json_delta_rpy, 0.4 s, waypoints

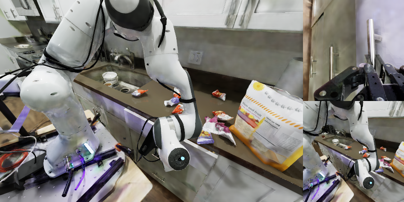R 327 -190 -115, 39 60 -70, 80 15 58, 13. Camera -8 -485 481, 56 60 -57, 73 -68 0

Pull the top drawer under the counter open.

{"arm": {"position": {"x": -54.6, "y": -13.2, "z": -4.7}, "rotation": {"roll": -1.6, "pitch": 2.0, "yaw": 0.4}, "grip": 0.03}}
